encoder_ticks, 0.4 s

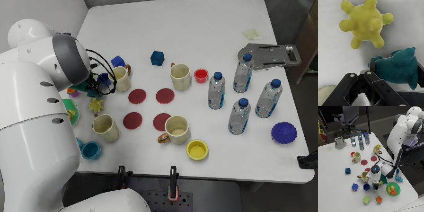R joints 24 61 3 -82 1 143 41, 625 327 45, -2 6 -100, 26 96 6, 60. Camera 16 -196 856, 53 18 -83, 8 -98 -17
2320,2745,2086,1120,2060,3677,2513,60

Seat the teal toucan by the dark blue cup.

2312,2777,2093,1157,2065,3682,2503,20
